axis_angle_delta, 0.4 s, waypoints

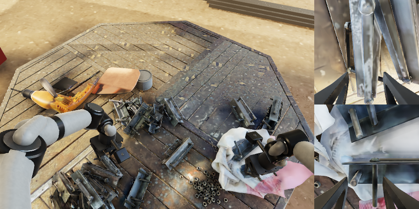R 373 -373 64, 12 18 -98, 27 -95 -14, 47. L 450 160 56, -20 21 -96, -61 74 29, 46. Camera 6 -22 879, 64 -2 -77, -3 -100 0

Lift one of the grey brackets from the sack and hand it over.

right position: 0.4 0.3 -1.4; rotation: -0.35 -0.84 0.42 0.8; gripper: 4.8
left position: -0.4 0.6 -1.6; rotation: 0.53 -0.37 0.76 0.7; gripper: 4.6
